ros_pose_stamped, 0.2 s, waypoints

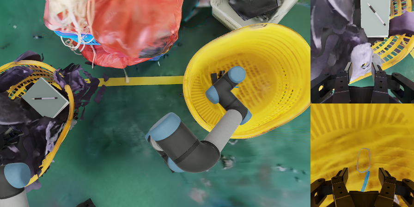R 201 -722 102, 0 1 -100, 90 -43 0, 55. L 474 202 455, 5 -20 -98, 25 -95 20, 35. Camera 194 -284 1460, 9 -6 -99, -54 -84 0
right_pose: {position: {x: 0.2007, y: -0.7224, z: 0.1018}, orientation: {x: -0.844, y: -0.536, z: -0.001, w: 0.003}}
right_gripper: {position: 0.0552}
left_pose: {position: {x: 0.4743, y: 0.2022, z: 0.4547}, orientation: {x: 0.987, y: 0.127, z: 0.013, w: 0.102}}
left_gripper: {position: 0.0353}

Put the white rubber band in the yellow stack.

right_pose: {position: {x: 0.2021, y: -0.7181, z: 0.1789}, orientation: {x: -0.844, y: -0.537, z: 0.002, w: 0.000}}
right_gripper: {position: 0.0553}
left_pose: {position: {x: 0.4743, y: 0.2021, z: 0.4547}, orientation: {x: 0.987, y: 0.127, z: 0.013, w: 0.102}}
left_gripper: {position: 0.0351}
